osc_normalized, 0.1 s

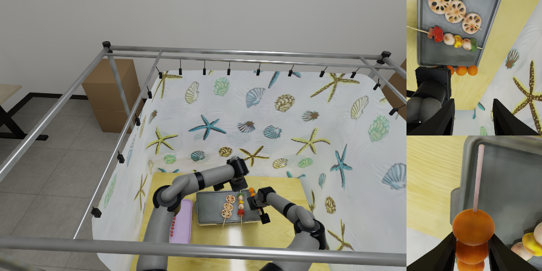R 471 -277 127, 31 -15 -94, -26 94 -24, 29. L 454 -130 351, 27 -12 -95, 91 37 21, 34. Camera -65 16 1212, 69 2 -72, 6 -100 2

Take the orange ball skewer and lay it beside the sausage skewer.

[0.002, 0.002, 0.003, 0.012, -0.002, -0.003, 0.58, 0.000, 0.000, 0.000, 0.000, 0.000, 0.000, 0.25]
